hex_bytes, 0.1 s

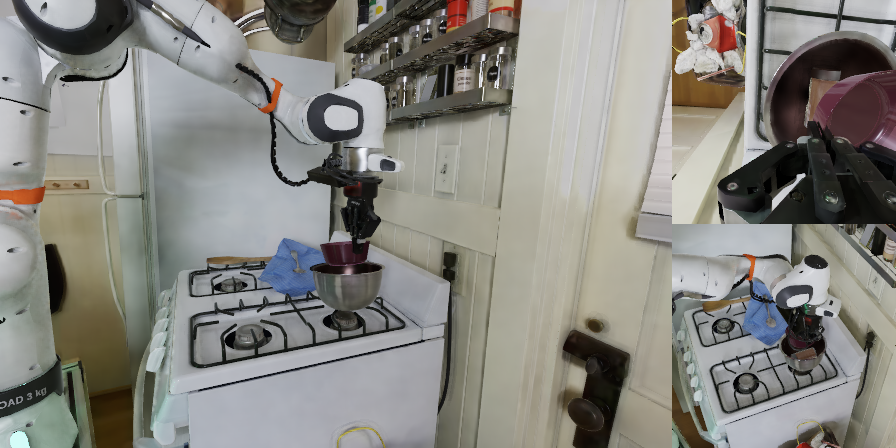R 54 184 734, -1 100 4, -47 -4 88, 4. Camera 358, 1 18 98, 100 -3 0

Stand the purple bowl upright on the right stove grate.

8E980B7E17C7807808FFF
